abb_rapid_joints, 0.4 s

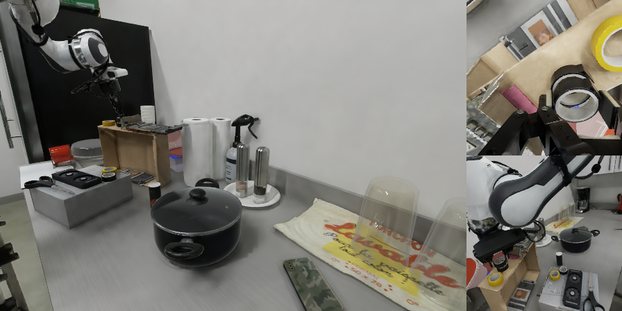R joints 26 47 18 -75 -31 126 69, 638 454 274, 23 -5 -97, 24 97 1, 46. Camera 270 -605 441, 68 67 -30, 71 -70 3
MoveAbsJ [25.5,46.8,17.8,-74.6,-30.7,125.6,68.6], vmax, fine, tool0;
g_MoveTo 46.3;

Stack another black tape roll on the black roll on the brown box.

MoveAbsJ [25.5,47.1,18.1,-73.5,-29.5,123.7,66.7], vmax, fine, tool0;
g_MoveTo 6.6;
